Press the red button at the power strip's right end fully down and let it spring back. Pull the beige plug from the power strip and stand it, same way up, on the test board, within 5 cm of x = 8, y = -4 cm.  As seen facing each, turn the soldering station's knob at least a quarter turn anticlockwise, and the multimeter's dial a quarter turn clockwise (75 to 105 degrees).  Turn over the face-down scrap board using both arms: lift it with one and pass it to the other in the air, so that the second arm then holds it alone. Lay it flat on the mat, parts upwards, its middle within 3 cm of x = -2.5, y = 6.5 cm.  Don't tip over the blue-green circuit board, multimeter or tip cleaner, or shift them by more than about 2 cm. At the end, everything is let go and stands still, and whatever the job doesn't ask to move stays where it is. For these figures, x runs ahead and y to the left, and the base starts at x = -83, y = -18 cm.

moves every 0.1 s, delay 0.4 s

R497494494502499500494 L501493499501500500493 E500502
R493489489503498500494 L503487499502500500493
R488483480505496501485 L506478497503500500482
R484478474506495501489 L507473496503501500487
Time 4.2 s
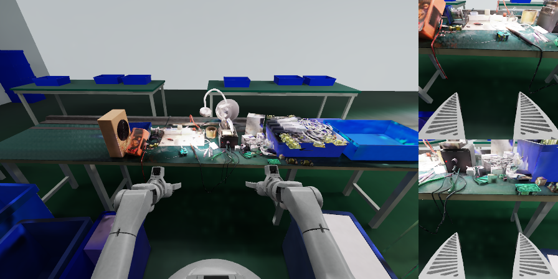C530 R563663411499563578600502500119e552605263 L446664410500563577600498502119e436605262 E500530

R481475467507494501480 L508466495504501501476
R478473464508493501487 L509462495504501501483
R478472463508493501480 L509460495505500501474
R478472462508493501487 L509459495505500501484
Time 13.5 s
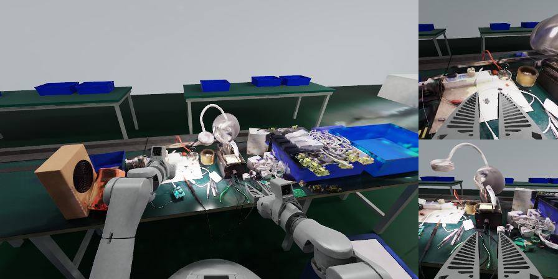C530 R542626375476534591597500526039e561600213 L454625406499550587600499501040e441605257 E500530

B520510494
B519510495
B519510495
B519511494
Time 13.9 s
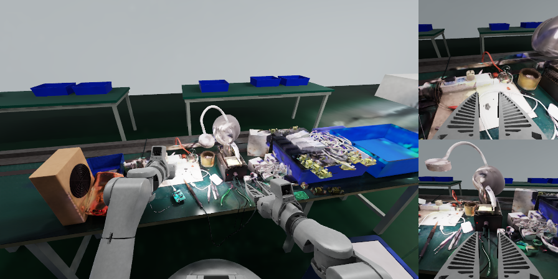C530 R542622373476534591597500526039e561596210 L454621404500550587600499501040e441601254 E500530

B519511494
B515509496
B511507498
B506505499
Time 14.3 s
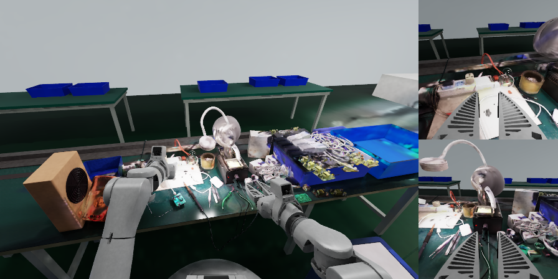C531 R544625378476534591597500526039e563598215 L456624410500550587600499501040e443604260 E500530

hold
hold
hold
hold
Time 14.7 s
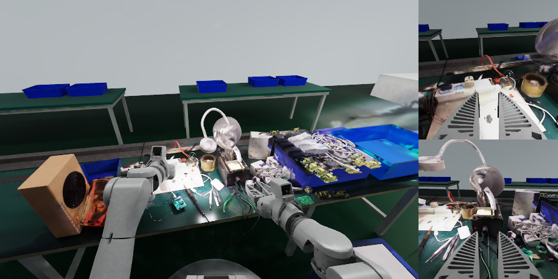C530 R544625376476534591597500526039e563599213 L456625407500550587600499501040e443604258 E500530

L501502505499500500500
L503503511498500500500
L505506520496501500489
L507507526495501500490
L509507533494500500486
L511507537493500499492
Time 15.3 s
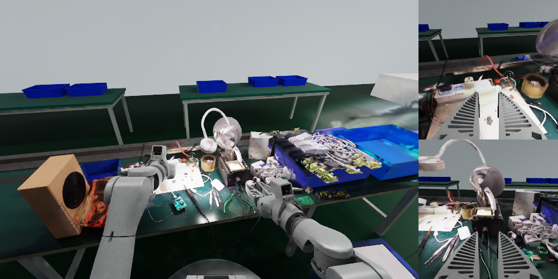C531 R544627376475534591597500526039e564601213 L456626408499550586600499501040e444605259 E500530

L511506539493501500486
L509506539494500500491
L507507536495500500492
L507506534495500500500
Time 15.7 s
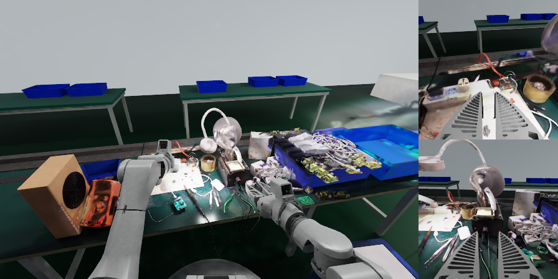C531 R544627376475534591597500526039e564601213 L459631418500557582600499501022e445601273 E500530

L505506529497500500494
L504506524499500499500
L501508516
L502508512
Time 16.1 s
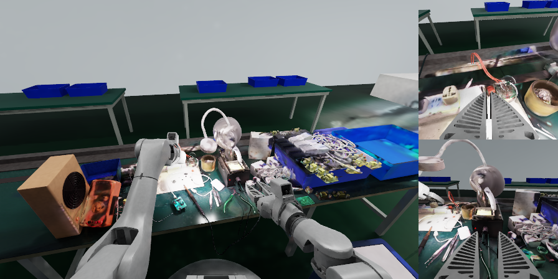C531 R544627376475534591597500526039e564601213 L463635432500565576600500500005e447593290 E500530

L502506508
L501505506
L500502504
hold
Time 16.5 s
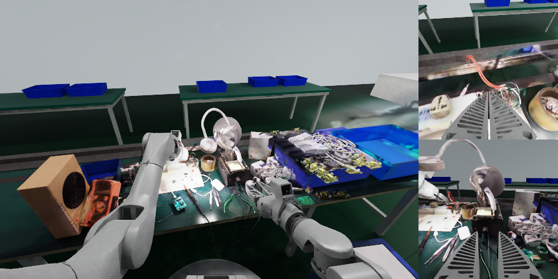C531 R544627376475534591597500526039e564601213 L464639440500567574600499500000e448587298 E500530

hold
hold
hold
hold
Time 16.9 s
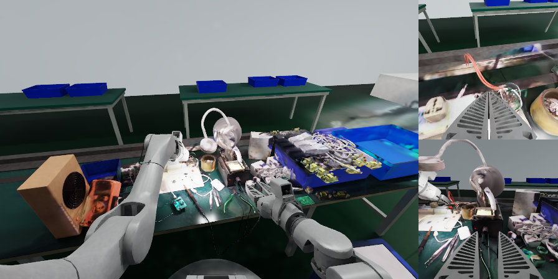C531 R544627376475534591597500526039e564601213 L465641441501567574600499500000e448586299 E500530

L500502500
L500503500
L500505499
L500506499
L500506499
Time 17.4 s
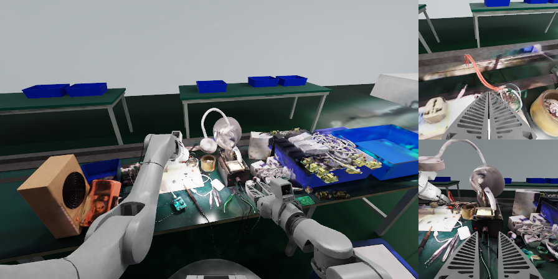C531 R544627376475534591597500526039e564601213 L465641442501566575600499500000e448586299 E500530

L500505499
L499505498
L499505498
L499506498
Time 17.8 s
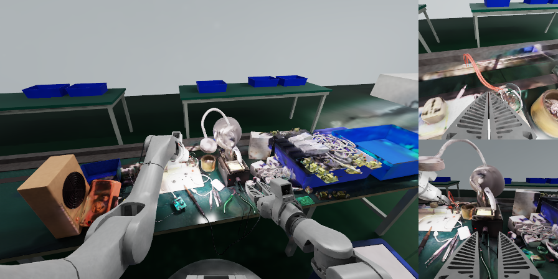C531 R544627376475534591597500526039e564601213 L465642442501566575600499500000e448586299 E500530

L499507498
L499506498
L499506498e494498501
L499507498e494498501
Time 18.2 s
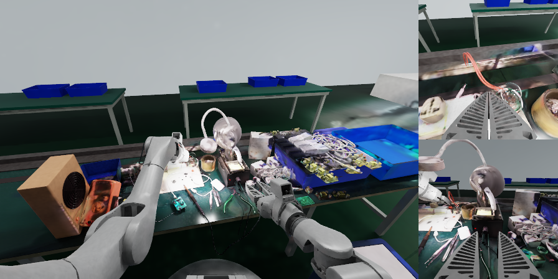C531 R544627376475534591597500526039e564601213 L465642442501566575600499500000e448586299 E500530

L500500500500500500500
L500500500
hold
hold
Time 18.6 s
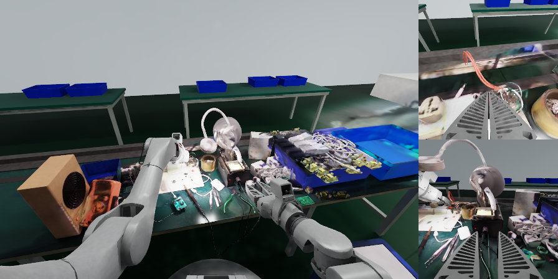C531 R544627376475534591597500526039e564601213 L465643442501566575600498500000e447586299 E500530

L500497497500500500514
L500492496500500500505
L491488491500497500512
L484487487500494500507
L476490484500491500531
L471494483501489500526
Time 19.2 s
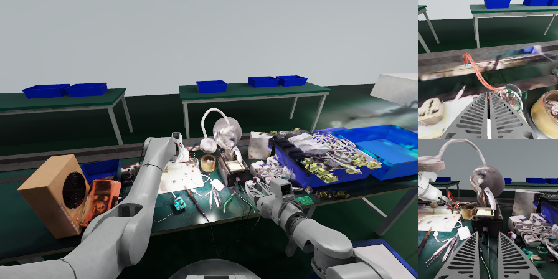C531 R544627376475534591597500526039e564601213 L465641443501565576600498500004e446587298 E500530

L473496485501490501515
L478500486500493501522
L479502488500494500520e496506492
L480503490500495500512e494505493
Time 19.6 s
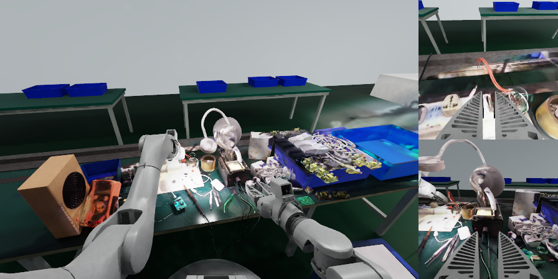C531 R544627376475534591597500526039e564601213 L457636439494564577599498510028e448589295 E500530

L482502492500496501500
L486501494500497501500
L491501496
L493502496500498500505
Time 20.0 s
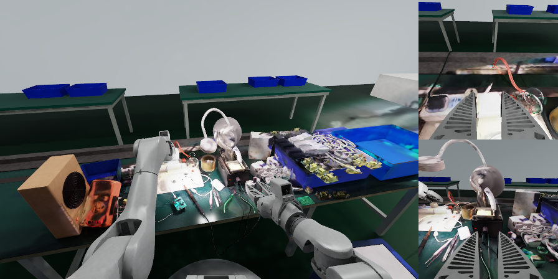C531 R544627376475534591597500526039e564601213 L448635434486563576598497520053e449593291 E500530

L492502496500498500505
L493502496e492501498
L493501497e490500499
L491500498
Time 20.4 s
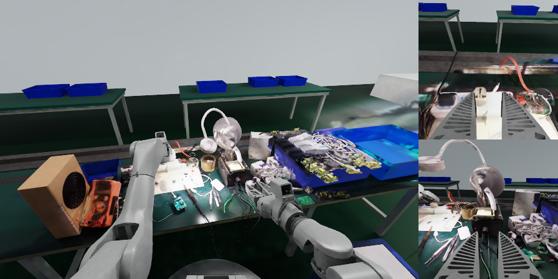C531 R544627376475534591597500526039e564601213 L444635433483563576597498523055e448594289 E500530

L494500498
L495500498500499500500
L498501498
hold
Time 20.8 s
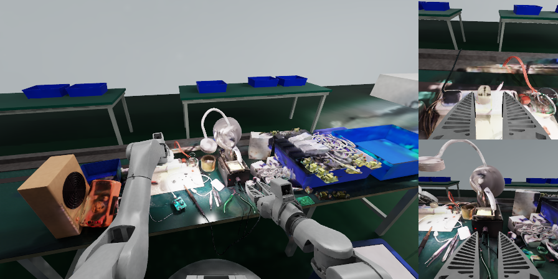C531 R544627376475534591597500526039e564601213 L441635432482563576597497525058e446594288 E500530

hold
hold
hold
L499504501
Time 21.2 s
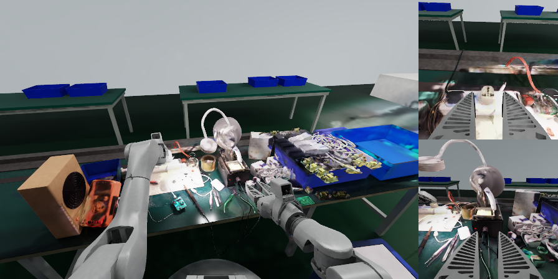C531 R544627376475534591597500526039e564601213 L440635431481563576597498526058e446594288 E500530

L498507504499500501500
L497511508
L496511512499500501500
L496512513499500501494
L497510513500500501494
L497507512500500501493
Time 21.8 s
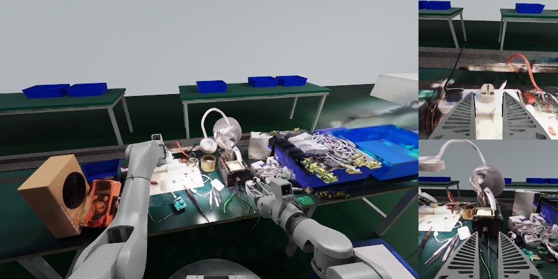C531 R544627376475534591597500526039e564601213 L440638432481564575597498526058e446594289 E500530

L498506510
L498503508
L499501507
L499499505501501501492
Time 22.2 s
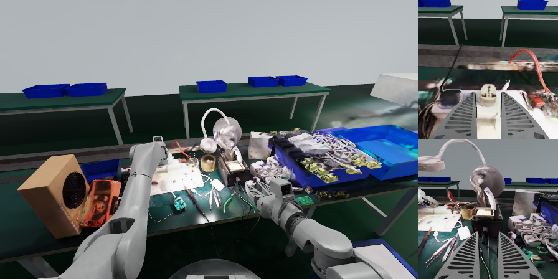C531 R544627376475534591597500526039e564601213 L438643436480565574596499527051e445592292 E500530

L500498503501501500492
L500499502500500500484
L500499501500500500484
L500499501500500500484
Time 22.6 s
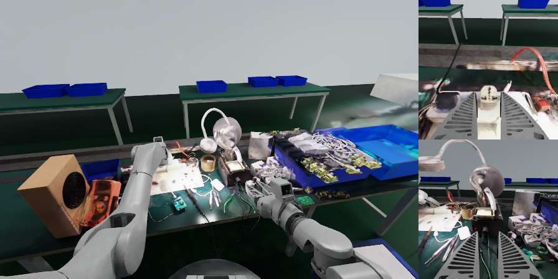C531 R544627376475534591597500526039e564601213 L437645438480565574596500527047e444590294 E500530

L499499501500500501484
L499499500500500501492
L500499500500500500492
L500499500500500500492
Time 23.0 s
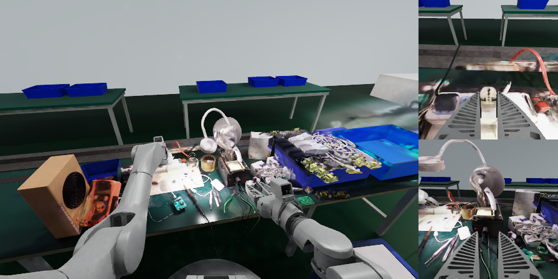C531 R544627376475534591597500526039e564601213 L438645438480565574597499526033e444590294 E500530

L500499501
L501499500
L500500500
hold
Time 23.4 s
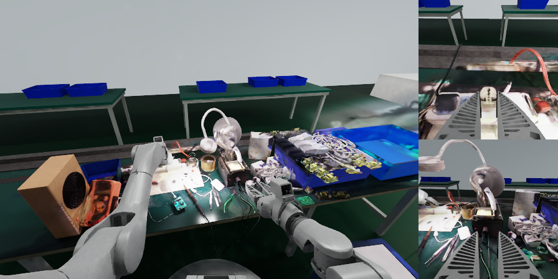C531 R544627376475534591597500526039e564601213 L437645438480565574596500526033e444590294 E500530

hold
L500499500
L500498500
L500495500
L500493501
L500491501
L500489502
L499485503
L499482504
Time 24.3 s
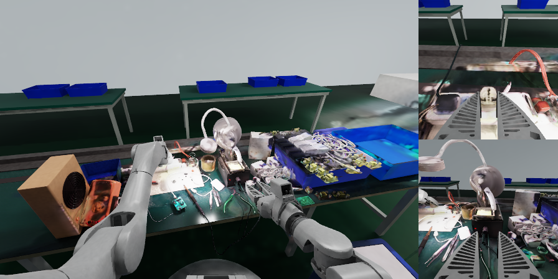C531 R544627376475534591597500526039e564601213 L437644438480565574597500526033e444590294 E500530

L500488501
L500491500
L500496500
hold
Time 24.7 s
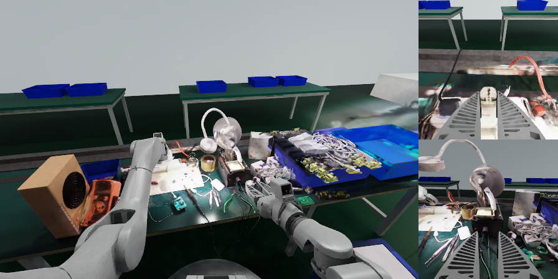C531 R544627376475534591597500526039e564601213 L437640439480564574597500526033e444589295 E500530

hold
L501501499
L501501499
hold
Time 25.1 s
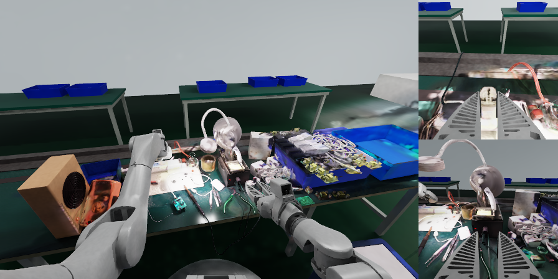C531 R544627376475534591597500526039e564601213 L437636439480564574597500526033e444588296 E500530

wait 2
L504501494
L508502490501501500490
L515504483501502500490
L520506478501502500490
L525507472502503501490
L528508468502503501490
L527510465501502501490
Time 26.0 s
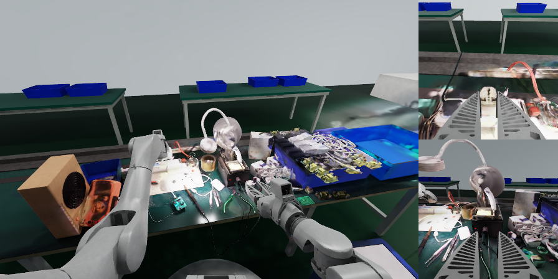C531 R544627376475534591597500526039e564601213 L439636437480564575597500526033e445590293 E500530

L527510465501502501490
L524511469501502501490e500514468
L520512472501502500490e497512470
L514512478
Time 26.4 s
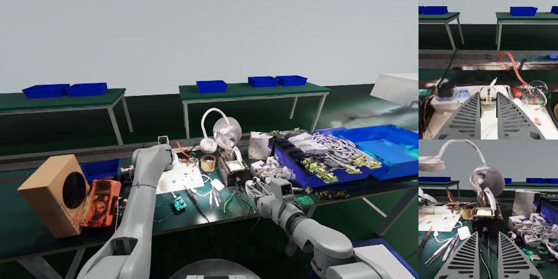C531 R544627376475534591597500526039e564601213 L449637427482561577597499523033e449597283 E500530

L514514482501501501490
L511514487
L508514489
L505513492
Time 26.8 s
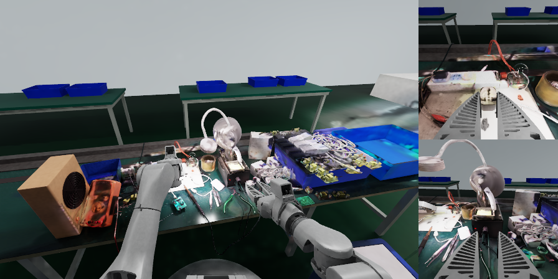C531 R544627376475534591597500526039e564601213 L458641416484560579598499520033e450602272 E500530

L505512493e494502492
L504510495e493501494
L502508496
L502505498
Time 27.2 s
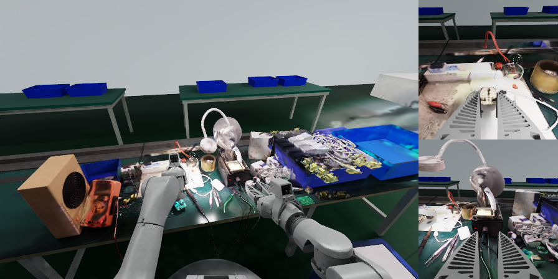C531 R544627376475534591597500526039e564601213 L462646411485559579598500519033e451604266 E500530

L502502499
hold
hold
hold
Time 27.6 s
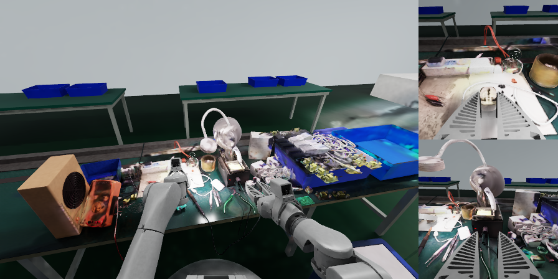C531 R544627376475534591597500526039e564601213 L463649409484559579598500519033e450605264 E500530

hold
hold
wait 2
L500502500
L500503500
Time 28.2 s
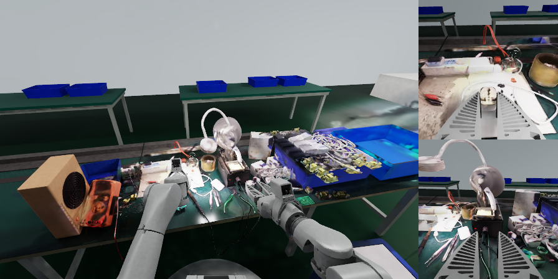C531 R544627376475534591597500526039e564601213 L464649409484559579598500519033e450605264 E500530

L500504499
L500503500
L501503500
L501503500
L501503500
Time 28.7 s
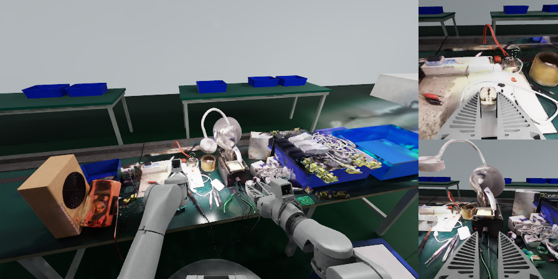C531 R544627376475534591597500526039e564601213 L463650409484559579598500519033e450605264 E500530

L501504500
L501504500e493500500
L501505500e493500500
L500500500
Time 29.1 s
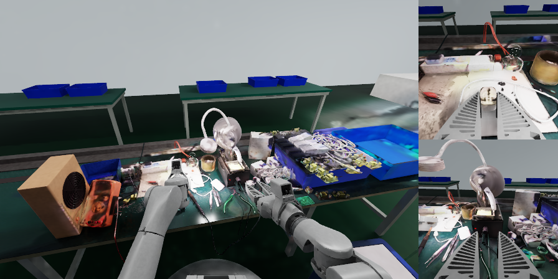C531 R544627376475534591597500526039e564601213 L463651409484559579598500520033e449605264 E500530

L500500500500500500490
hold
hold
hold
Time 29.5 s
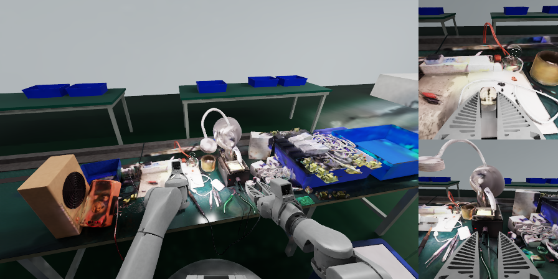C531 R544627376475534591597500526039e564601213 L464651409484558580598500520033e448605264 E500530

hold
L500500500500500500524
L500500500500500500524
L500500500500500500518
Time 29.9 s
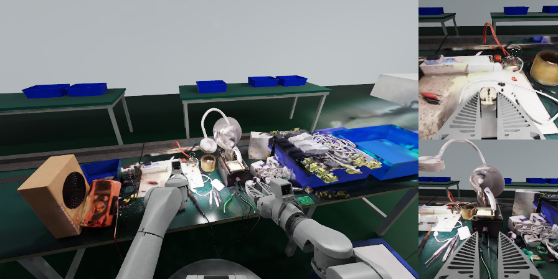C531 R544627376475534591597500526039e564601213 L463651409484558580598500520033e448605264 E500530

hold
hold
hold
hold
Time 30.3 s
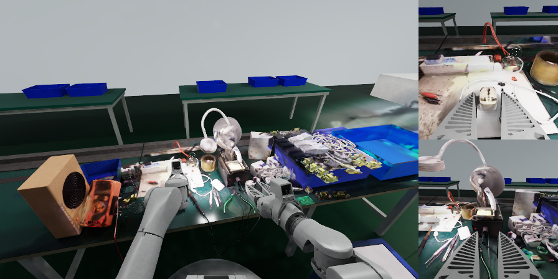C531 R544627376475534591597500526039e564601213 L463651409484558580598500520053e448605264 E500530

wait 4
L501496497
L501491495
L501485489
L501481485
L494479476502502500500
L488479470503504500500
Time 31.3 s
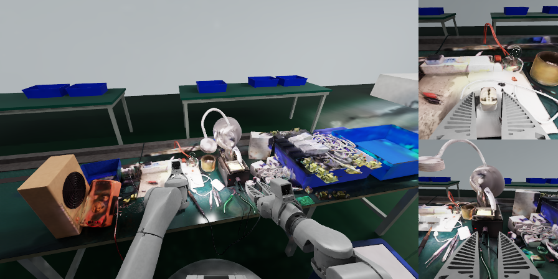C531 R544627376475534591597500526039e564601213 L463650409484558580598500520055e448605263 E500530

L477482459504505501500
L469483453506505501500
L465485449506506501500
L465484448506507501500
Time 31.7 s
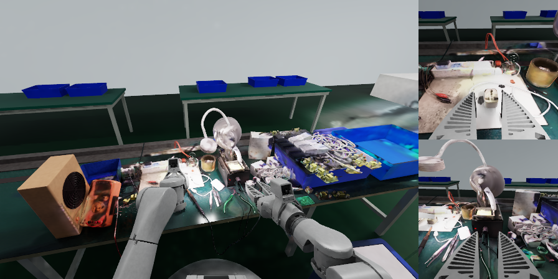C531 R544627376475534591597500526039e564601213 L462642402485556581598499518055e446606256 E500530

L465484448506507501500
L466485448505507501500
L463487450501506501500
L462487453499506501500
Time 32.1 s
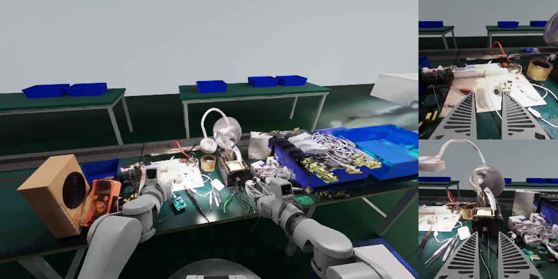C531 R544627376475534591597500526039e564601213 L450634385491549587599499511055e433603233 E500530

L459488458495506500493
L456490461491505500493
L455495468486504501489
L456499474484503501495
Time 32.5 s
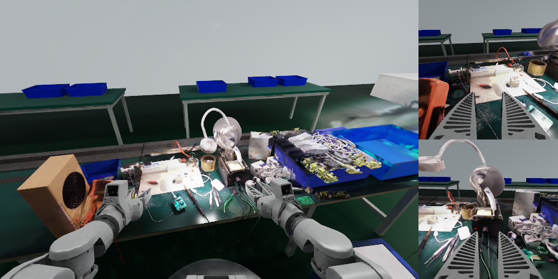C531 R544627376475534591597500526039e564601213 L434627366498544590600499502055e420590208 E500530

L457501483482502501492
L457505489480501501495
L464506498483501502493
L467506503486500503500
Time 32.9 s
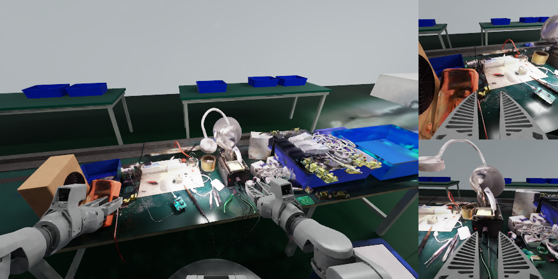C531 R544627376475534591597500526039e564601213 L415624352503556583600499497043e411579200 E500530

L477509505491500503500
L484509507496500503500
L496508507e489482505
L499504508e490479502
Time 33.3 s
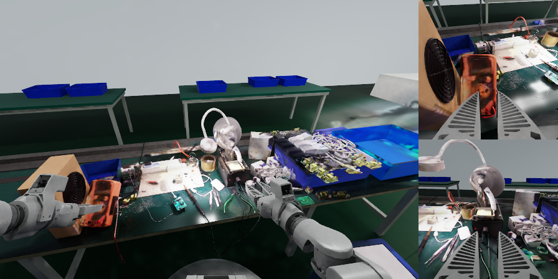C531 R544627376475534591597500526039e564601213 L401627347505575566600497496034e397573213 E500530

L499504502
L499502500
hold
hold
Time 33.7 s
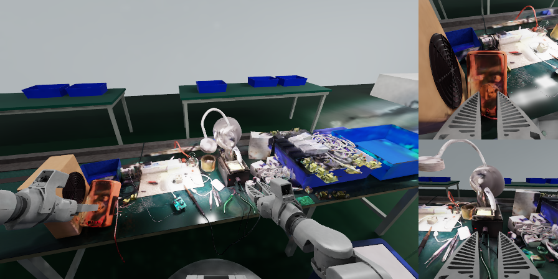C531 R544627376475534591597500526039e564601213 L396630350503579562600499496032e389564219 E500530

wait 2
L500501501500500500495
L500503502500500500495
L500504503e493484501
L499503503e492479501
L497505501499500500495
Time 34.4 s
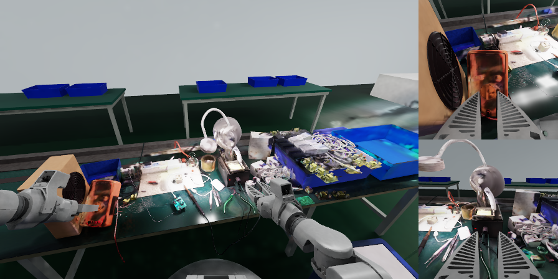C531 R544627376475534591597500526039e564601213 L396631350503579561600500496031e387560219 E500530

L497504502500500500495
L499504503
L500504502e494484503
L500503502e494482504
